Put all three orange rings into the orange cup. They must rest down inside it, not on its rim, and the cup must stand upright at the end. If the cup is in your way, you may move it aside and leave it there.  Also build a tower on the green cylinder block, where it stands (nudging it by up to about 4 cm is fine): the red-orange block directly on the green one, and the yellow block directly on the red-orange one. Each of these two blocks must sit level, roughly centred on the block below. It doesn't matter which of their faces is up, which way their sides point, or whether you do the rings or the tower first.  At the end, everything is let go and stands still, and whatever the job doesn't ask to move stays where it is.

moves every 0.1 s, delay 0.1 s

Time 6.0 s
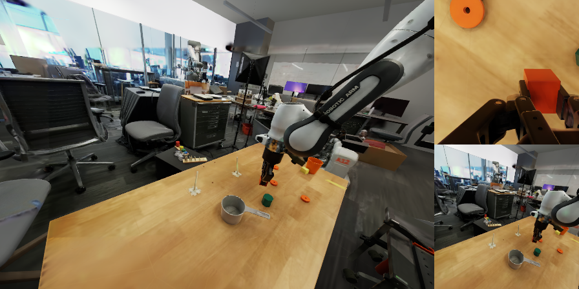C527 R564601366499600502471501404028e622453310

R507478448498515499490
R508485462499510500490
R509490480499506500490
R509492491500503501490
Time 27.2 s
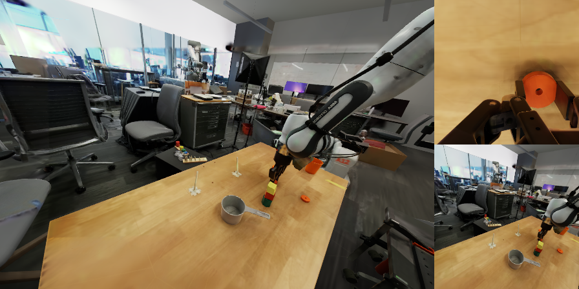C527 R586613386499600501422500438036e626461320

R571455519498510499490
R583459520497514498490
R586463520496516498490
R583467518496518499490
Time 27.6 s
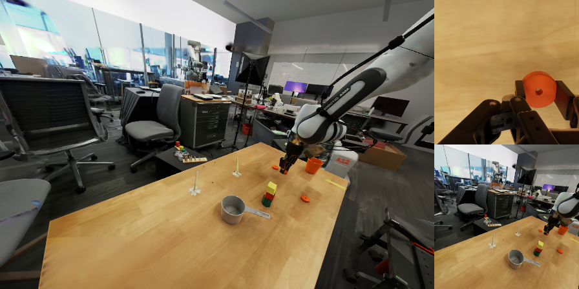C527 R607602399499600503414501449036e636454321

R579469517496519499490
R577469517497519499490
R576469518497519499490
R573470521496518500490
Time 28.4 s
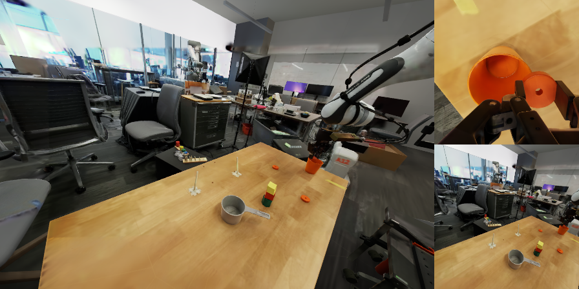C527 R653588418500600503402501483036e653450324

R517503505497502500490
R506507499496500500490
R500507496496500500490
R500504496496499500490
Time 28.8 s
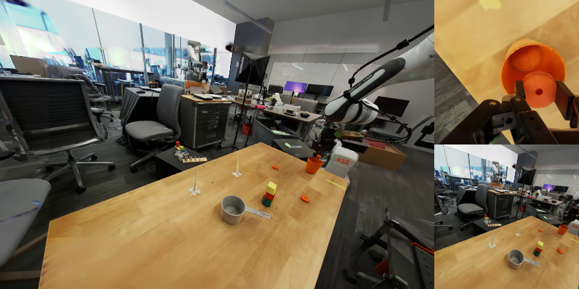C527 R657589420500600503401500485036e655451325

R499501496497499500490
R499499496497499500490
R499498496
R500498497
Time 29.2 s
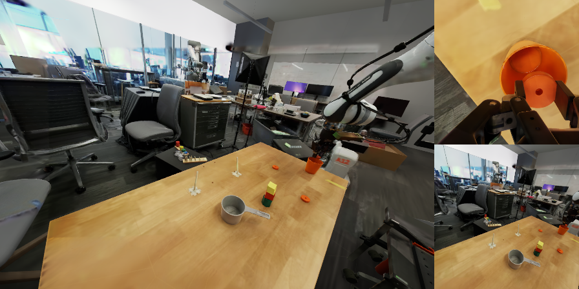C527 R657590420500600501401500485036e655452326

R500499498
R501499498
R502500499
R502500499
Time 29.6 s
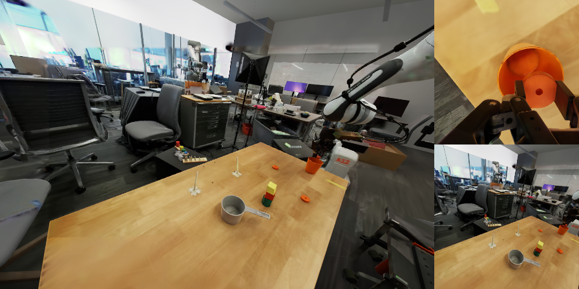C527 R656589419499600500401499484036e655452326

hold
hold
hold
hold
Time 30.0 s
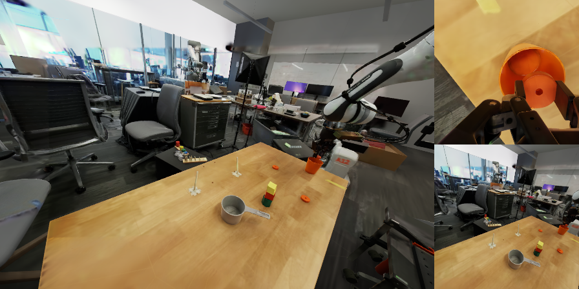C527 R657589419500600500401500484036e654452326

hold
R501507501
R502515503
R502524503
R502532505
R502529505
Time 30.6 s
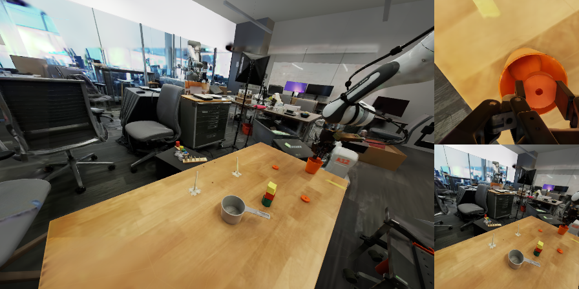C527 R657593418500600498401500484036e654453327

R501525506
R500515507503500500490
R499507508503500501490
R498502509504500501490
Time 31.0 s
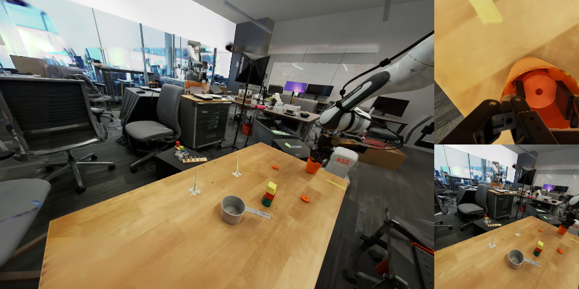C527 R658600417501600497401501484036e653457330

R498500509504500501490
R498500508503500501490
R498500507503500501490
R498501506
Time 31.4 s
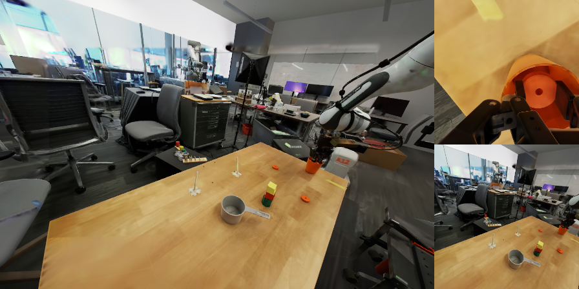C527 R658600418501600498401501484036e653458330

R499502504
R500502502501500501514
R500501500
R500500500500500500505
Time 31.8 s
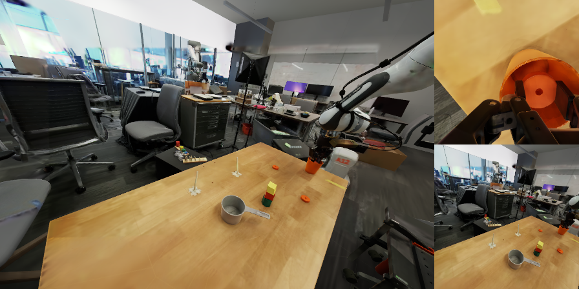C527 R657600419500600500401500484042e654458330

hold
R500493497
R500486495
R496472491
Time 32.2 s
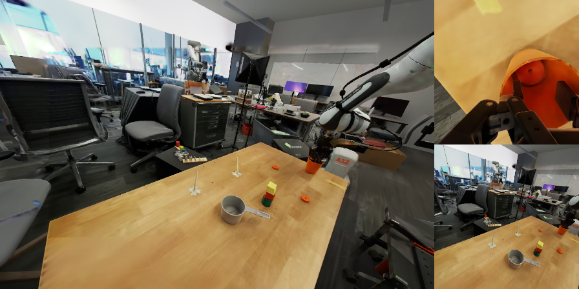C527 R657600419500600500401500484040e654457330

R491459487
R477461467499499499500
R465469445498498499500
R456484427497496498515
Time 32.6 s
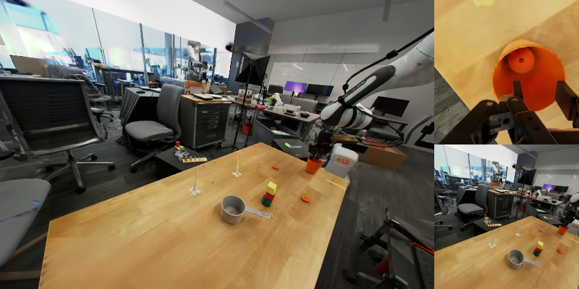C527 R653593419498600502402499483040e653454327

R453496419498496498515
R453503416499495497512
R454506415499495498500
R454506416500494498500
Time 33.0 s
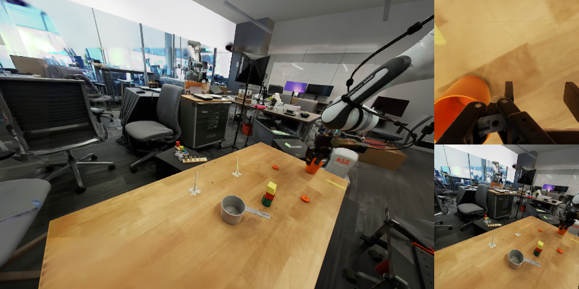C527 R638594400498600500403498476056e648446319

R455505418500494498500
R456506420500495498500
R457508423500496498500
R467514436
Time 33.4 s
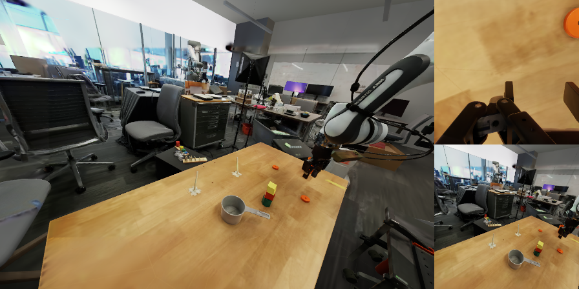C527 R620600376499600499405499468056e641443313

R476520448
R490520466
R501520480
R506514490
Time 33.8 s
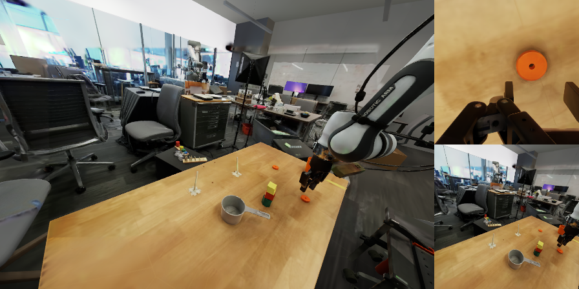C527 R613606363500600499406499465056e636444311

R506508494500503499500
R503503495
R501499496
R500498496
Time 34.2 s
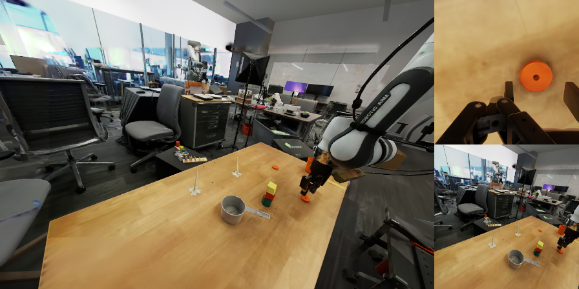C527 R614608363500600500406500465056e635446312

R501498496
R501498496
R501498497
R501498497
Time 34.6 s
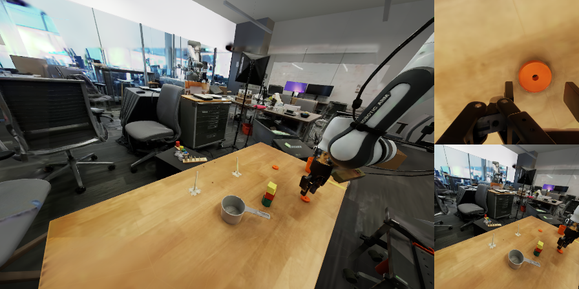C527 R614609363500600499405500468056e635446312

R501498497
R501498498
R501498499
R500497499
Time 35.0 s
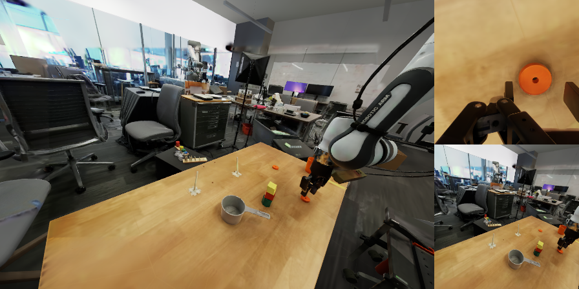C527 R614609362500600499405500468056e635446312

R500497500
R500498500
hold
hold
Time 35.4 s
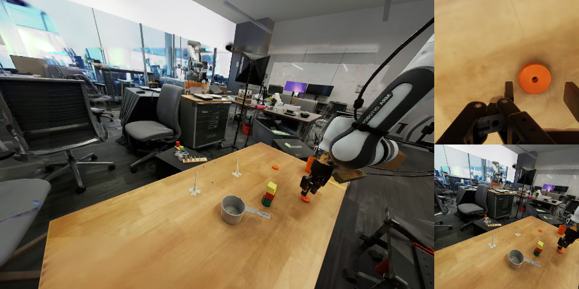C527 R614608362500600500405500468056e636445312

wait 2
R500508501
R499516502
R499521501
R499526500
R499524501
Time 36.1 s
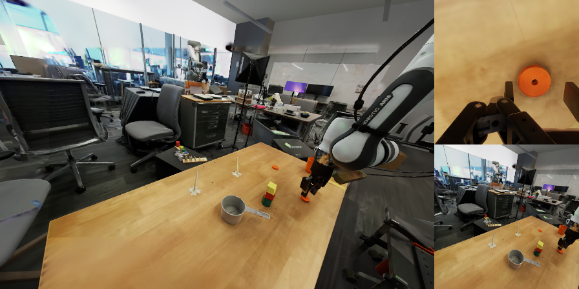C527 R614610361500600499405500467056e635446313

R499519503
R498514505
R497511507
R497510507
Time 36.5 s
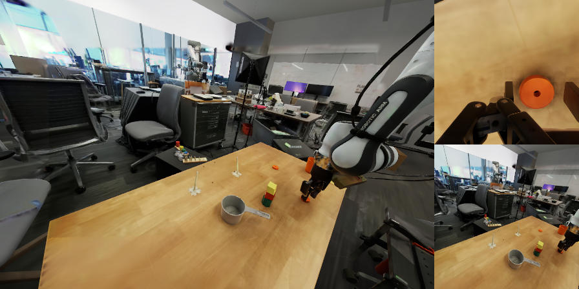C527 R615612360501600499406501467056e634448314

R497509507
R498509506
R498508504
R499505502500500500460
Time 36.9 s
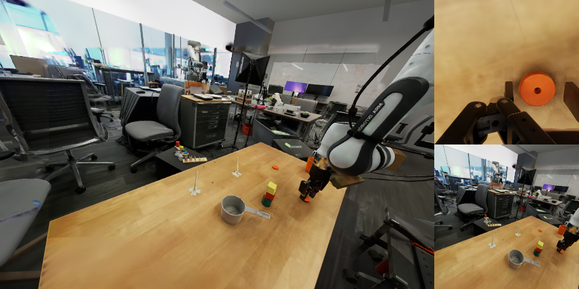C527 R614614362500600499405500468056e634450316

R499502501501500500460
R500499500501500500460
R500498499500500500460
R501489497500500500464
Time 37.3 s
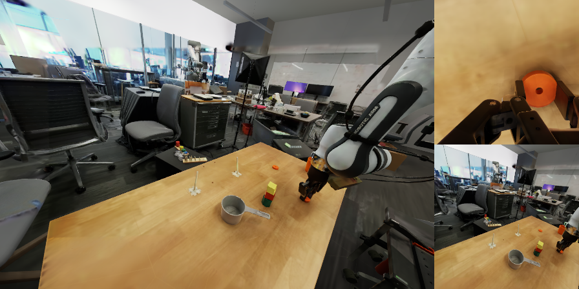C527 R614615362500600500405500468036e634451317

R502481494500500500464
R508462502500501500464
R515443510
R533438528499504500490
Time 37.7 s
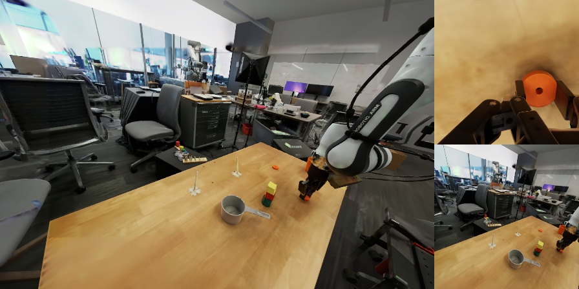C527 R614611365500600502405500469036e636448315

R547439542498505499490
R558449553497507499490
R563461561497508499490
R563470565497509499490
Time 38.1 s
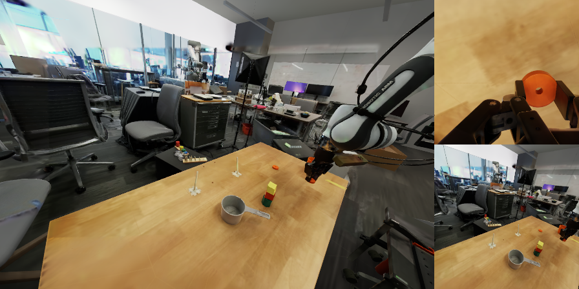C527 R628597381500600503402500479036e644442312

R561475566497509499490
R557479568496508499490
R555482570496507499490
R549489566496504499490
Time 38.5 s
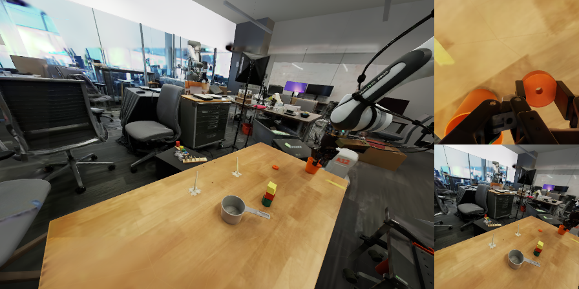C527 R646588403499600503400500491036e651443317

R544495561497502499490
R530504542497500499490
R517512526496499499490
R506511511496498499490
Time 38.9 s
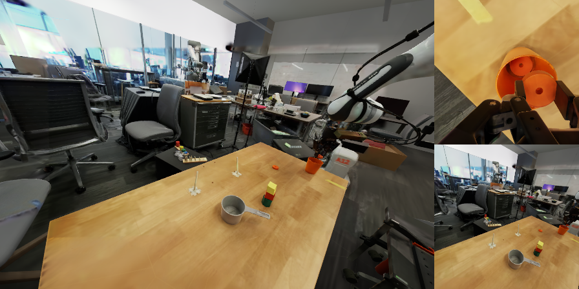C527 R657587418500600503400500496036e655449323

R500507504496497500490
R499501500497497500490
R499497499497497501490
R499496497497497501490
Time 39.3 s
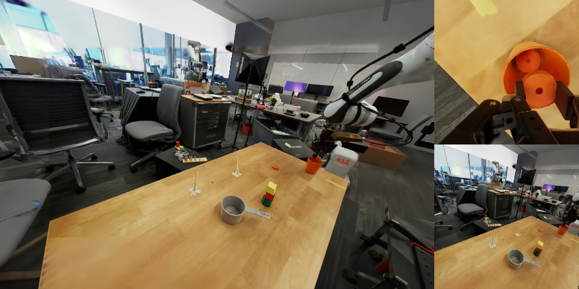C527 R658590420501600502400501495036e655452326

R499496497497497501490
R499496497498498501490
R500497498
R501498498
